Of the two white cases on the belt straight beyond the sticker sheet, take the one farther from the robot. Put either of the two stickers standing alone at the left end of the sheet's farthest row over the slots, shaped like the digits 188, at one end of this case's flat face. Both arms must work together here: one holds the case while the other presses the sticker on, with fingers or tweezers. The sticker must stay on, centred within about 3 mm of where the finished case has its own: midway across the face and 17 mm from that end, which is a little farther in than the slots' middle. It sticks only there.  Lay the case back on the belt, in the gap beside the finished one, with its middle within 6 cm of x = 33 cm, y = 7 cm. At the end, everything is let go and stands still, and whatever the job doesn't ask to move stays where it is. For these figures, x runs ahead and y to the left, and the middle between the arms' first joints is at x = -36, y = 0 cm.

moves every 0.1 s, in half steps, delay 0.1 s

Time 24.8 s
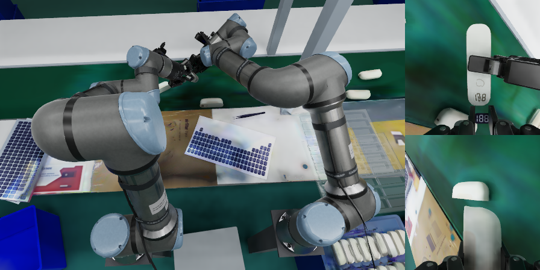C562 R480715442430564466551577539039 L484703428551576540561435546018

hold
hold
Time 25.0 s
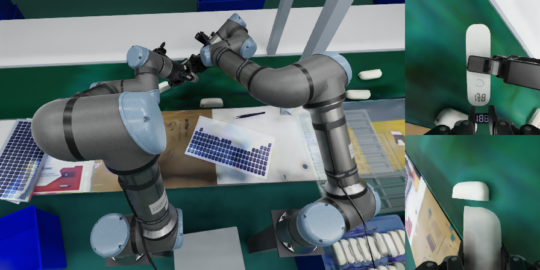C562 R480715442430564466551577539039 L484704428551576540561435546018

L500508508
L497516518498498500490
L496522526
L496524532
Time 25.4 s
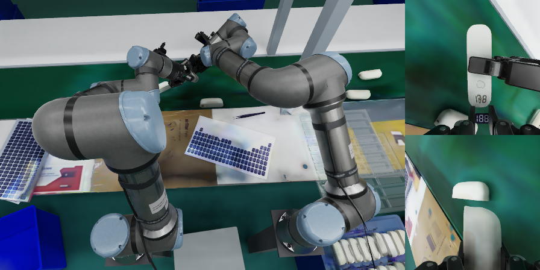C562 R480715442430564466551577539039 L484705429551576540561435546018

L496524532
L498520528
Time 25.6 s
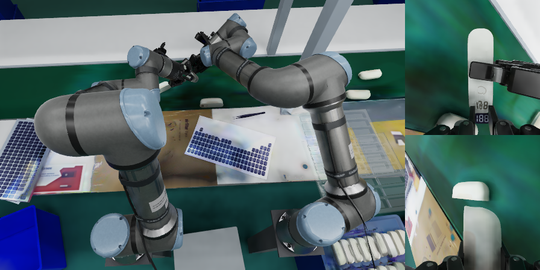C562 R480715442430564466551577539039 L483706431551576540560436547018

L501516522
L503514516
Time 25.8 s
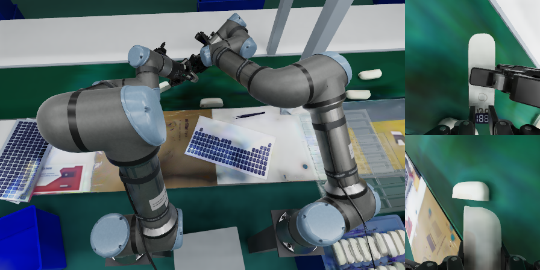C562 R480715442430564466551577539039 L483708433551576540560436547018

L505512510
L507512508
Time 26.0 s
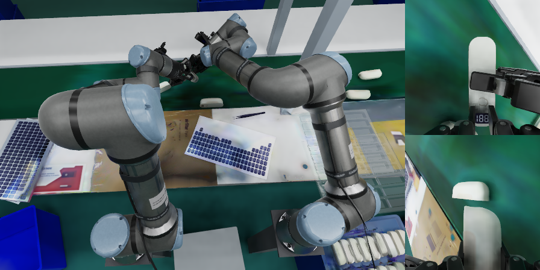C562 R480715442430564466551577539039 L483708433551576540560436547018

L508510506
L508510506
